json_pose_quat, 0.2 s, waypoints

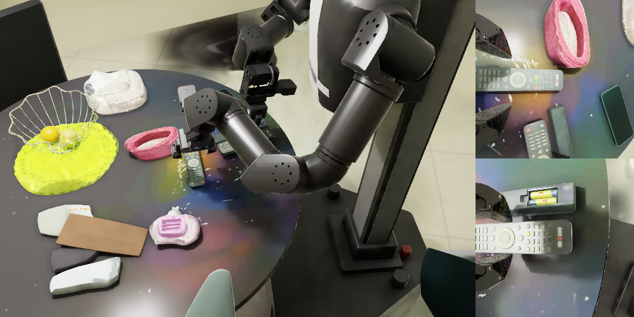R 246 -119 30, 16 6 -98, -34 94 0, 47. L 407 -25 79, 6 -46 -88, -99 -14 0, 69. Camera 355 940 1060, -6 -69 -72, -100 8 0
{"right": {"position": [0.246, -0.119, 0.030], "rotation": [0.086, -0.171, 0.981, 0.016], "gripper": 0.047}, "left": {"position": [0.407, -0.025, 0.079], "rotation": [0.160, 0.732, -0.637, 0.180], "gripper": 0.069}}

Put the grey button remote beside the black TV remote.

{"right": {"position": [0.244, -0.118, 0.029], "rotation": [0.085, -0.171, 0.981, 0.016], "gripper": 0.002}, "left": {"gripper": 0.070}}
